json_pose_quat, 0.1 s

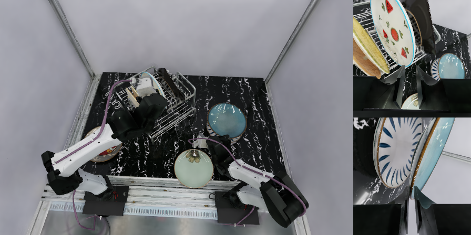R 285 -259 100, 86 -15 -49, 48 -8 87, 5. L 300 63 364, 93 -6 -36, 6 -94 32, 19. Camera -144 -25 994, 51 2 -86, 5 -100 1
{"right": {"position": [0.285, -0.259, 0.100], "rotation": [0.390, 0.658, 0.557, 0.323], "gripper": 0.005}, "left": {"position": [0.300, 0.063, 0.364], "rotation": [0.117, 0.817, 0.118, 0.552], "gripper": 0.019}}

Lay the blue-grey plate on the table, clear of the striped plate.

{"right": {"position": [0.283, -0.260, 0.100], "rotation": [0.386, 0.662, 0.556, 0.321], "gripper": 0.000}}
